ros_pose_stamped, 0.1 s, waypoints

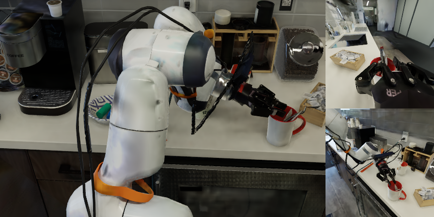R 532 -378 139, -21 -94 -27, -97 22 -1, 33. Camera -465 -130 901, 78 10 -62, 11 -99 -2
pose: {position: {x: 0.5317, y: -0.3777, z: 0.1390}, orientation: {x: 0.495, y: -0.625, z: 0.378, w: 0.471}}
gripper: {position: 0.0328}

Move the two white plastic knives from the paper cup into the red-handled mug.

pose: {position: {x: 0.5293, y: -0.3772, z: 0.1395}, orientation: {x: 0.495, y: -0.625, z: 0.376, w: 0.472}}
gripper: {position: 0.0318}
